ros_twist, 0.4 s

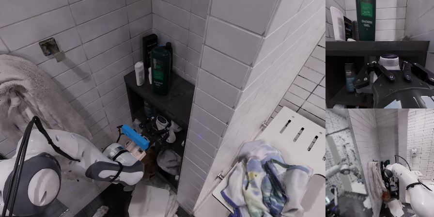R 808 -168 54, 87 -45 19, -46 -89 0, 69. Camera 241 -296 824, 63 15 -76, 23 -97 0

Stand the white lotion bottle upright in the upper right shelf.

twist: {linear: {x: 0.000, y: -0.002, z: 0.000}, angular: {x: -0.01, y: -0.01, z: 0.00}}
gripper: {position: 0.029}
